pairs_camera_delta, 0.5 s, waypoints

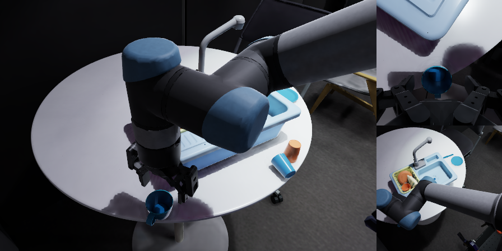R -51 130 512, -1 76 65, 89 31 -35, 80. Camera 507, 1 -76 -65

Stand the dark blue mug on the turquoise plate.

position x=-12 y=+24 z=+10 rotation rx=-0.1 ry=+0.0 rz=-0.3 grip=+1
